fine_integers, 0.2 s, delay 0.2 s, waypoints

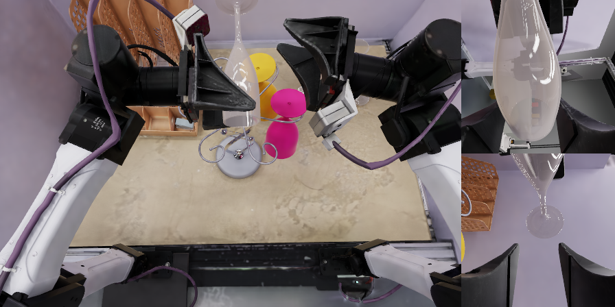R 362 -59 475, 24 97 2, -1 -2 100, 46. L 249 12 471, -2 -100 1, -11 1 99, 53. Camera 74 32 801, 31 1 -95, -2 -100 -1
36180,-5854,47511,2470,20654,21115,4647,24917,1177,47125,15567,-956,705,5279

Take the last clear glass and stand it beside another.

36630,-4704,46572,2912,21045,21029,4630,24141,246,46655,15754,-416,136,1221
